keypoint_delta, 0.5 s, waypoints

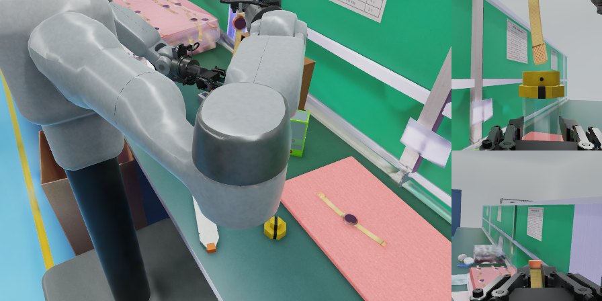R 34 277 913, -21 0 98, 97 -9 21, 15. L 24 557 921, 74 -11 -66, -67 0 -75, 45. Camera 793, 0 66 76, 100 0 0

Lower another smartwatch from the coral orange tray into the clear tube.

R495566499504501501495503499 L500500500510500511490500489
